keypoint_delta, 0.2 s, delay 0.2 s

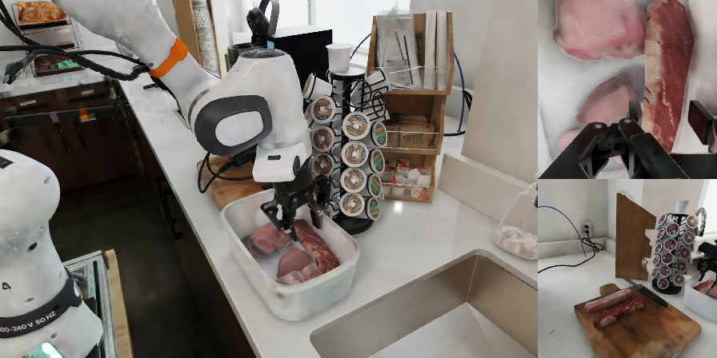R 35 437 554, 15 99 5, 88 -15 46, 51. Camera 512, -4 50 87, 100 8 0

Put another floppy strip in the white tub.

R492504498496502502503500508
